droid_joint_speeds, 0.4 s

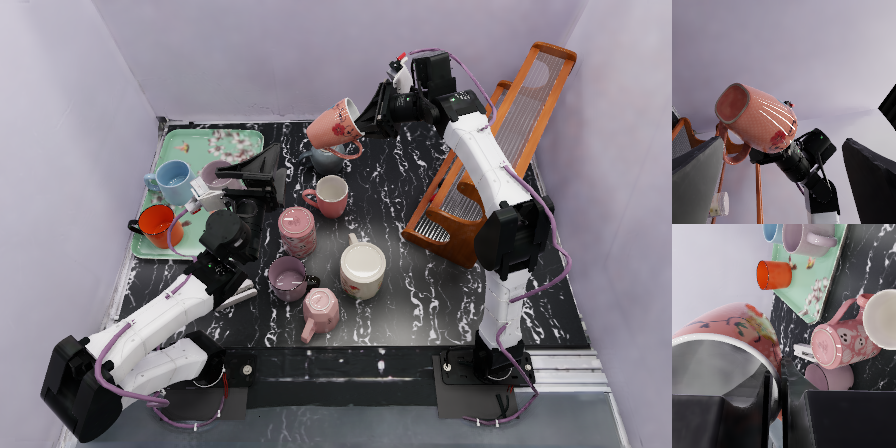R joints 19 116 120 -40 -46 46, 437 -17 304, 31 85 -43, 14 -49 -86, 8. L joints -37 56 35 32 -32 -84, 315 140 340, 98 -7 16, -16 2 99, 88. Camera -179 20 953, 50 1 -86, 0 -100 -1

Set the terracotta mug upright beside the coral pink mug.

[0.00, -0.01, 0.01, -0.35, 0.22, -0.65, 1.00, -0.02, -0.15, 0.35, -1.25, 0.10, -0.07, 0.05]
